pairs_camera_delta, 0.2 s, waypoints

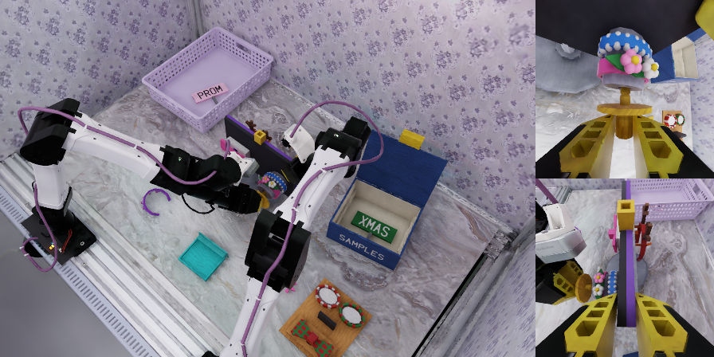R 57 -28 1090, -54 0 84, 67 -61 43, 18. L -32 63 1113, 68 28 68, 68 12 -72, 18. Camera 1057, -1 -57 -82

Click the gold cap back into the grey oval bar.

R: position x=+0 y=+0 z=+0 grip=-1 | L: position x=-3 y=+2 z=-1 rotation rx=-0.3 ry=+0.0 rz=+1.3 grip=-18
